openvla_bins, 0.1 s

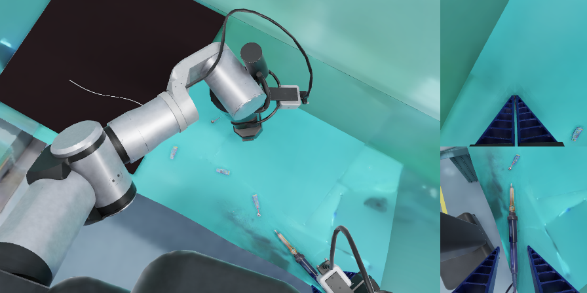R 199 259 1034, -38 -24 89, 75 -64 14, 43. L 68 -55 1141, 24 20 95, 9 97 -22, 5. Camera 1113, 0 -22 -98

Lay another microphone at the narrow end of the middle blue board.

128 128 128 128 128 128 108 127 128 126 127 127 121 5
